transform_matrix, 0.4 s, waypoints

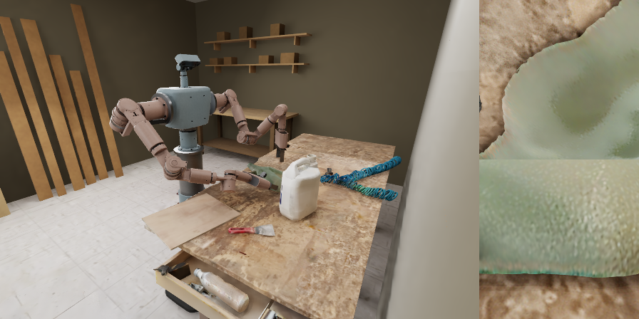R 497 141 41, 27 84 -47, 95 -30 1, 82. L 429 405 116, 0 -1 -100, 65 -76 1, 82. Camera 1063 -1011 662, -53 78 -34, 83 56 0
right matrix: 0.135 0.953 0.271 0.497 0.448 -0.303 0.841 0.141 0.884 0.008 -0.467 0.041; gripper: 0.082
left matrix: 0.760 0.649 0.002 0.429 0.649 -0.760 -0.008 0.405 -0.004 0.007 -1.000 0.116; gripper: 0.082

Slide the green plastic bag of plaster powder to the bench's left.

right matrix: 0.139 0.952 0.272 0.499 0.446 -0.305 0.841 0.147 0.884 0.004 -0.467 0.041
left matrix: 0.761 0.649 0.002 0.427 0.649 -0.761 -0.008 0.405 -0.004 0.007 -1.000 0.114
